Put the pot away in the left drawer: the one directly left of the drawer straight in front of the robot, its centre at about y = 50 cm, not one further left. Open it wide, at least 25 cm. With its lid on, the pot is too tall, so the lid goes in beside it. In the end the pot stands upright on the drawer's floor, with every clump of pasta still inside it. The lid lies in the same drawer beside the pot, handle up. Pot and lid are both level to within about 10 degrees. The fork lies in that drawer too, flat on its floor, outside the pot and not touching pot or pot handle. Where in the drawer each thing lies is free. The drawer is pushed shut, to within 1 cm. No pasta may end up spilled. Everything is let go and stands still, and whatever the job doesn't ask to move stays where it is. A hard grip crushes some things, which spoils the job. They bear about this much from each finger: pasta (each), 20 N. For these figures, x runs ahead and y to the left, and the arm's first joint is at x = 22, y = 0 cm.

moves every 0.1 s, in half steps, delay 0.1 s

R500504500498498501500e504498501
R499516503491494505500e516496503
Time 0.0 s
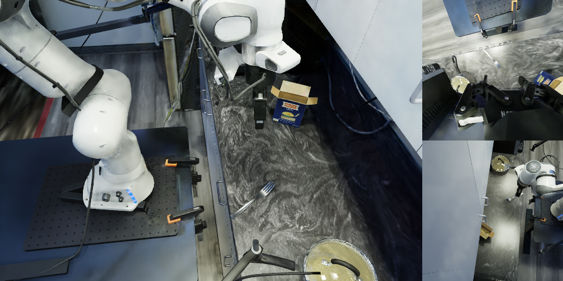C549 R532642393507599487511513599088e412548386

R496536508481488511500e536490506
R494558513468480518500e562484512
R491578522457472522500e587482518
R490592531450464527500e610482522
R492602541444456527500e629484528
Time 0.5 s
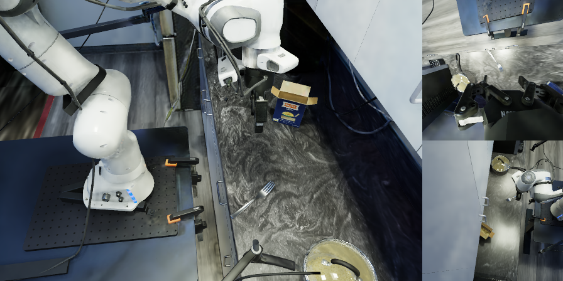C549 R530651394502596472498528596088e419546387

R494610555442446527500e648492532
R499614573441438525500e663502539
R500618596444428522500e673514544
R497624620449422518500e681528549
R489630646458416513500e681544554
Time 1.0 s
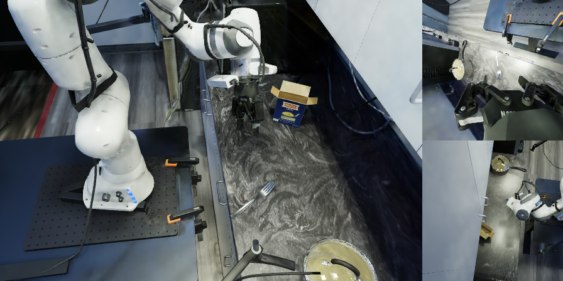C549 R527672406508580440456557570088e442545394

R476632675469412509500e679558559
R457632700483410506500e672572559
R437626720498412505500e661584557
R414616733510416505500e650594557
R392600739521424505500e635600556
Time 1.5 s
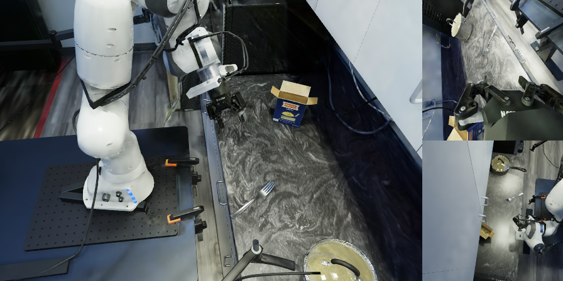C549 R518695439542571444425562522088e469554404

R375582736530432506500e621604554
R367560727534442507500e605604549
R366540708537452508500e590600544
R374522681538462510500e576592539
R391508652535470509500e562582531
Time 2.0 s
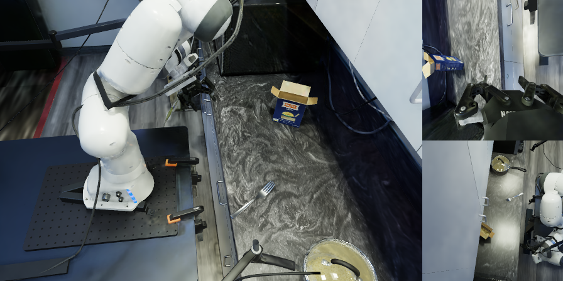C549 R493708481556581483418557497088e487569413

R417500617528480507500e548566521
R446498579521490505500e533550516
R474498546511496502500e520532510
R492498524506500500500
R503496514
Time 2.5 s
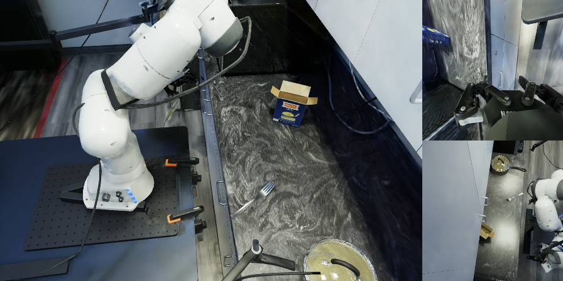C549 R479708498553585502415553494087e494579416

R506494511
R507492508502502495500
R507492508502502495500
R505494507
R503498503
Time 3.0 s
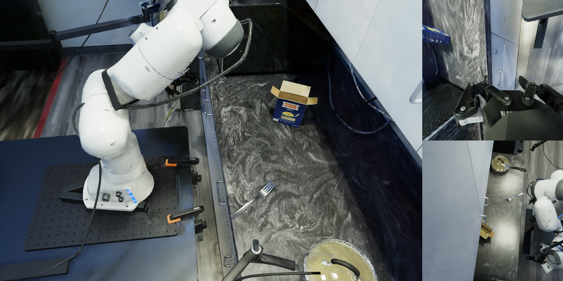C549 R479708499553585502415553495087e495580416

R501500502
hold
hold
hold
hold
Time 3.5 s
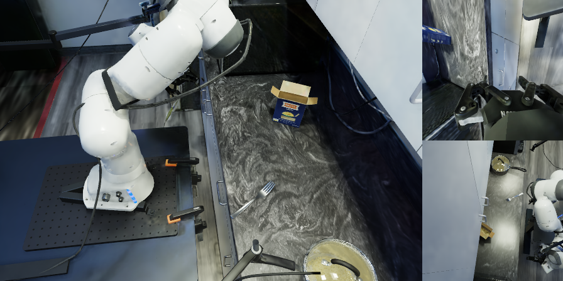C549 R479708500554584503416554496087e495580417

hold
hold
R505520507508492493460
R507538512516484486460
R506562517521476482460
R499578515523474481464
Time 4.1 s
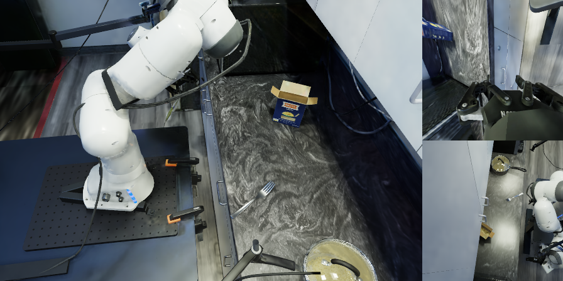C549 R481709502558581509419559495070e495582418

R498588518522474484473
R499592522519476487482
R500580519514482491492
R506582523508488493500
R511584530505494496500
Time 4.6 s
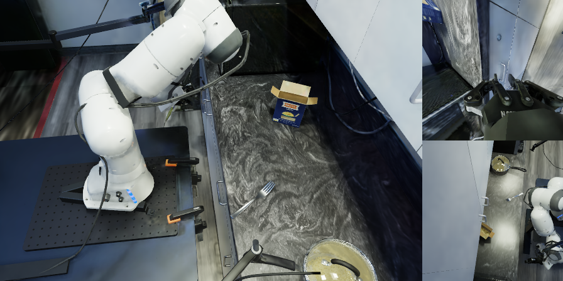C549 R482724506564571529428568492037e496590426

R512580532
R514586533
R519590534
R520586531
R530582530
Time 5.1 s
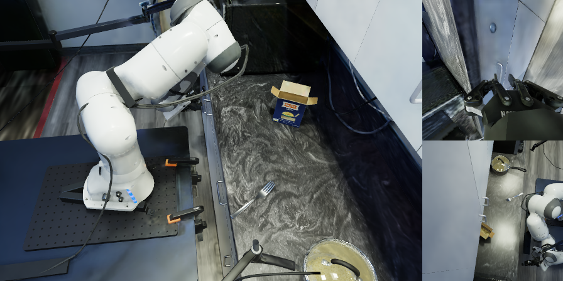C549 R485738512565569532429570492038e497602433

R538578529
R537566525
R533556520498496505500
R523544515495496504500
R515534512495494504500
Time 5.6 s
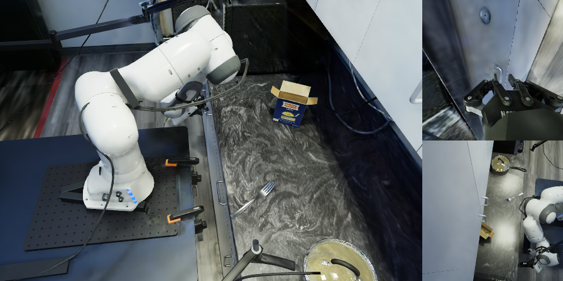C549 R492749516566568531430571494038e498612435

R510522509495494504461
R509512507497494503461
R506506504497494503464
R503506501495494504474
R499506498495494504483
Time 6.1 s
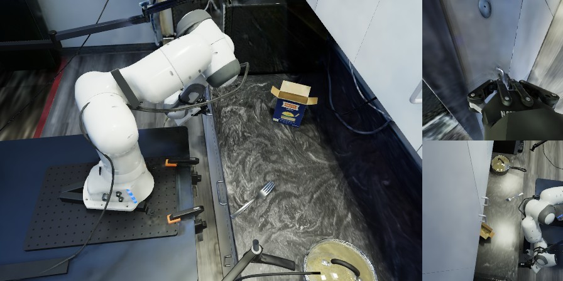C549 R495751518566568531430571494013e498615435

R499506498495494504491
R488506496495494504491
R475506496496494506491
R446506492497492510491
R415506488497492514491
R386506484498490518491
R386506484498492518491
R374504482499492520491
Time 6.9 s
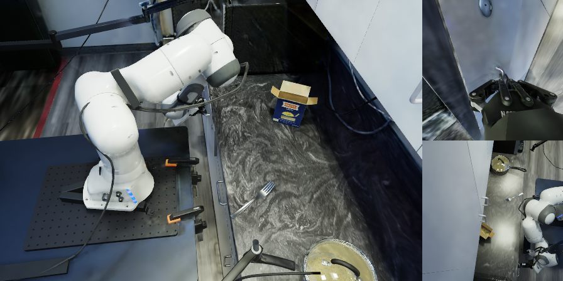C549 R490751517564570532428569493009e498615436

R370504481499494520491
R367504480499496520491
R388504483498498518491
R385504482499498520491
R383504483499498520491
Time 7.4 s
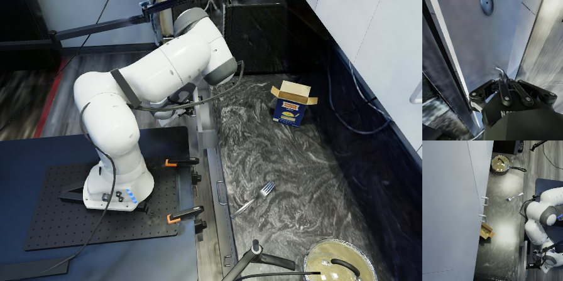C549 R473751516558573535424565491009e496615438

R378504480499498522491
R394504483498498518491
R387504481499498520491
R382504481499498520491
R375504479499498520491
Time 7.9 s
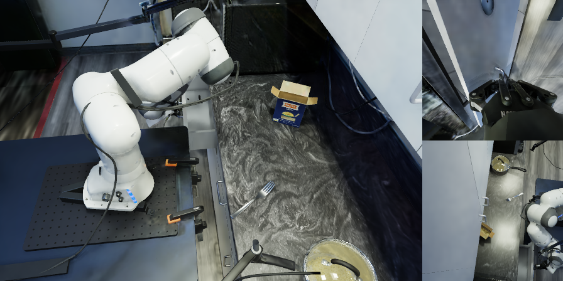C549 R459751514553576537420560491009e494617441

R391504482498498518491
R386504479499498520491
R382504479497498520491
R377504478497498522491
R393504481496500518491
